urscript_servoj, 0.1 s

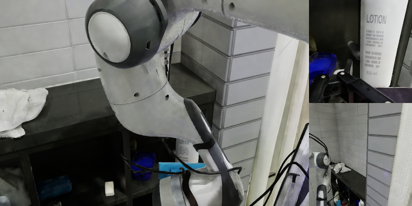R joints -1 83 -4 -115 -122 95 19, 368 -284 85, 46 -87 -17, -89 -46 0, 88. Camera 73 412 738, 43 -75 -51, -87 -50 0
servoj([-0.0191, 1.4525, -0.0756, -2.0060, -2.1306, 1.6636, 0.3229])
rq_move(0)

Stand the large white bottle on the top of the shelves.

servoj([-0.0508, 1.5112, -0.0869, -1.8972, -2.0888, 1.6476, 0.2777])
